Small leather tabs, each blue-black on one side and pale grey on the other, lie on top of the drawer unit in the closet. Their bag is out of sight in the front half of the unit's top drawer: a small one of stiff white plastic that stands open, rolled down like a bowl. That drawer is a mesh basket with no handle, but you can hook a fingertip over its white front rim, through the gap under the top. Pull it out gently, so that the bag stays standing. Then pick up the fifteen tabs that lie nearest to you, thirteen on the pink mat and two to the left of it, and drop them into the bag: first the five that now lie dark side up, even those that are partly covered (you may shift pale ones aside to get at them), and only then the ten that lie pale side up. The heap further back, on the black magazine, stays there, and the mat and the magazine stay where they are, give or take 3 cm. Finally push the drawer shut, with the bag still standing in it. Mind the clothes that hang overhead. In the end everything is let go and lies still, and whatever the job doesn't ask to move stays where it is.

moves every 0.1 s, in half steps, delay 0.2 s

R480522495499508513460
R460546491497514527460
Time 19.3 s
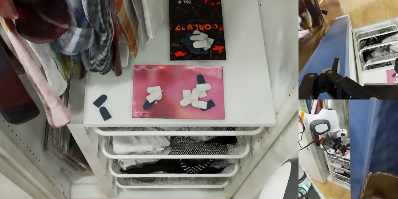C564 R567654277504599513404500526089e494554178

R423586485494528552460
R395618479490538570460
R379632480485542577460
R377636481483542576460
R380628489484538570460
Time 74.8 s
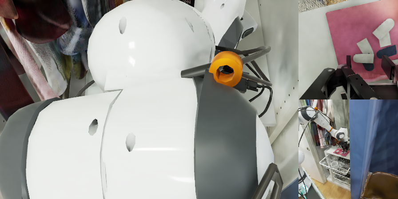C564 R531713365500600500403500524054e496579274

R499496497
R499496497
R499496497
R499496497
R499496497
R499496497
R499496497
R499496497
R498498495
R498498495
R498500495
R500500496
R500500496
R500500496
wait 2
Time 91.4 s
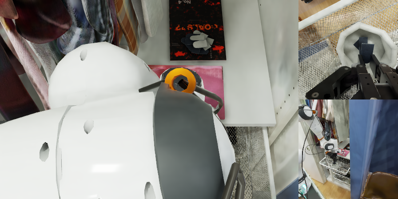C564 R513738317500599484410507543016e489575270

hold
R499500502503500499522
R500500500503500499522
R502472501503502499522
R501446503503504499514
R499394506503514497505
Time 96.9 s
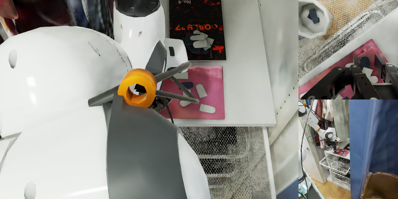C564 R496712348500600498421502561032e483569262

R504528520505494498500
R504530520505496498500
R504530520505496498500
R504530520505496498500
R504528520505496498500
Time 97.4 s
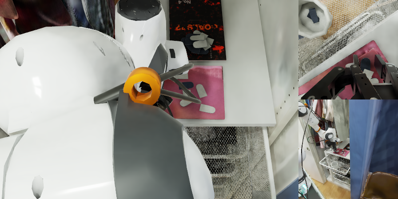C564 R496714348500600498420501560032e484570262

R504526520505496498500
R504526520
R504522520
R504520520
R503518521
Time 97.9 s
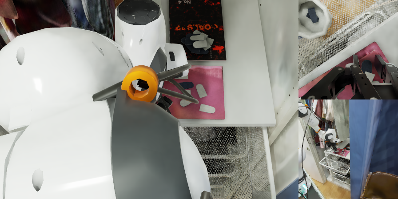C564 R496716348500600498420501559032e483571263

R502518521
R502518521
R502516519
R502512514
R501506512
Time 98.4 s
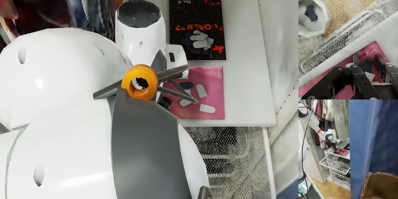C564 R496717349500600499419501559032e483571264

R501506512
R500506509
R501506507
R501506507
R501506507
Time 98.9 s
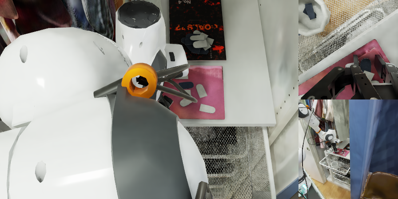C564 R496718350500600500419500558032e483572265

R501506507500500500468
R501506507500500500468
R500504504500500500470
R495504502500498500480
R493502501500498500484
R493502501500498500484
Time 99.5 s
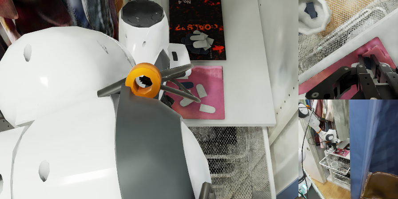C564 R498717350500600500419500559016e484572265

R493502501500500500484
R493502501
R493502501
R494502499
R494502499
R496502500
R496502500
R494494493
R491486487
R489484475
R485484465
R485480456
R486478448
R489468447
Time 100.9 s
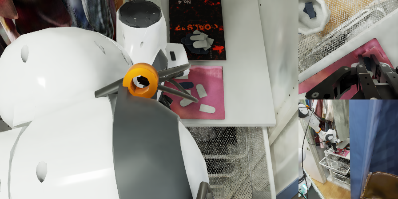C564 R496717350500600500418500558016e483572264

R493458448
R499442458
R504430467
R521436444
R536448415496504498490
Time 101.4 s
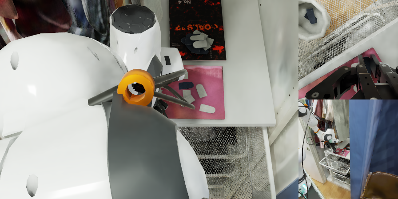C564 R494715347500600501418499557016e483569261

R561462365489498500490
R581470330487494500490
R583508322486488502490
R577544326485482504490
R552598366485480504490
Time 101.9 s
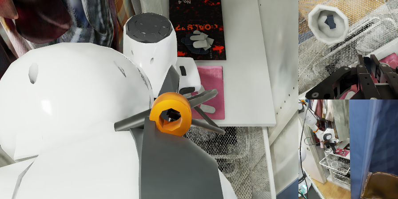C564 R503711334501600497417503556016e487563255

R531638408485480504490
R515634448486482502490
R511620472485484500490
R509576491489490500490
R506536505496494500490e508528530
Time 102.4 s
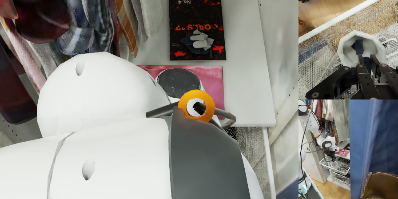C564 R511729313500599488411505545016e490566261

R505506509e514506508
R506490505
R508486501
R508486497
R504486495
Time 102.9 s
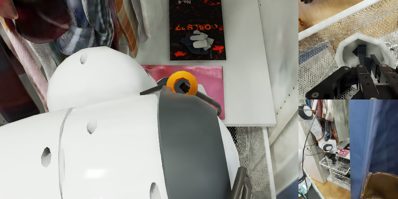C564 R511738313501599485410507542016e489574268

R502486495
R498488495
R497490492
R496494489
R498496490
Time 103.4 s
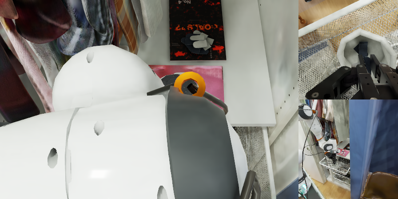C564 R512737314501599485409507541016e490573268

R499498493
R498500495
hold
hold
hold
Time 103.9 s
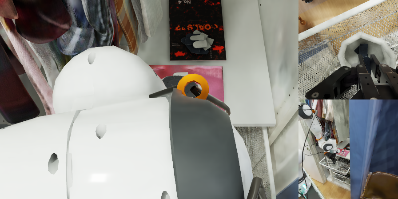C564 R512736313500599485409507541016e491572267

hold
R499500502500500500531
R499500502500500500531
R499474502500500500531
R499446502500498500523
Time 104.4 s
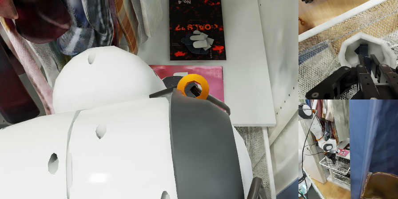C564 R512736313500599485409507542021e491572267

R500396504504496500514
R503354503506492501505
R517342530510490502500
R531348553513488506500
R554394588513488506500
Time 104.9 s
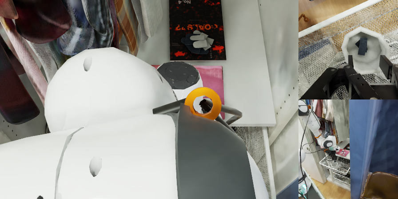C564 R513724315503599486408508539048e492565260

R576440614514486504500
R591488638513482501500
R600520653509480500500
R580546633507480499500
R557562612506482501500
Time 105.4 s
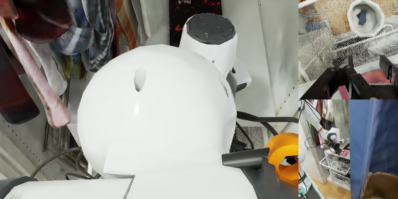C564 R524705332500600497406501534048e499559251

R528558574502486501500
R511546549502490501500
R502530534502492501500
R497518527503492503500
R498514523503494503500
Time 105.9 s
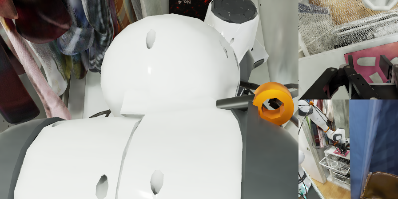C564 R533710345502600499404502528048e499567263

R499514522503494503500
R501514516
R501512512
R501508507
R500504504
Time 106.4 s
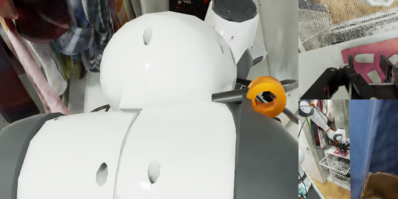C564 R533711347500600500403500526048e499568265

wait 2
R499496497
R499496497
R499496497
R499496497
R499496497
R499496497
R499496497
R499496497
R499496497
R499496497
R499498497
R500498496
R500500496
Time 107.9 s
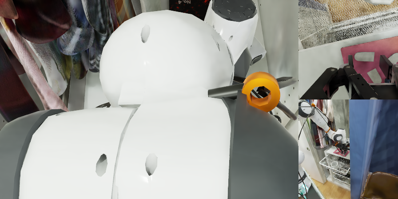C564 R533712348500600500403500525048e499570266

R500500496
R500500496
R500500496
hold
hold
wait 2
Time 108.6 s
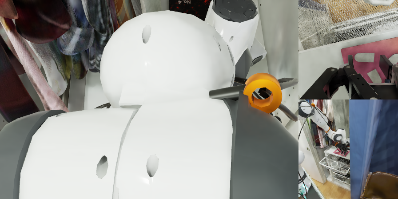C564 R533712348500600500403500525048e499569266

hold
R502510505501502498500
R504520511501506498500
R504528511
R504534511
R504536511
R505534513
R506532516
R505528518
